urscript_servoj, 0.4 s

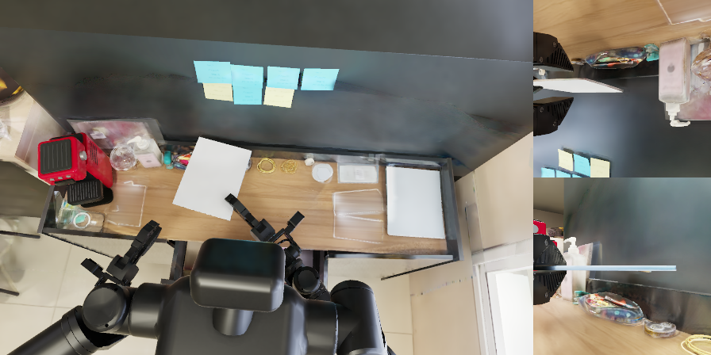R joints 23 -21 30 -116 -92 8 8, 340 73 107, 66 75 0, 0 0 -100, 5. L joints 89 49 18 -133 119 -8 -41, 229 287 128, 90 -42 -13, 12 -5 99, 32. Camera 19 -48 1214, 34 1 -94, 8 -100 2
servoj([0.3981, -0.3621, 0.5234, -2.0313, -1.6087, 0.1416, 0.1441]) # right
rq_move(244) # right
servoj([1.5583, 0.8469, 0.3064, -2.3256, 2.0799, -0.1457, -0.7069]) # left
rq_move(180) # left

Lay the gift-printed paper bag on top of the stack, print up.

servoj([0.4256, -0.4151, 0.4889, -2.0936, -1.6478, 0.1549, 0.1144]) # right
rq_move(254) # right
servoj([1.5613, 0.8493, 0.3076, -2.3256, 2.0811, -0.1427, -0.7087]) # left
rq_move(179) # left
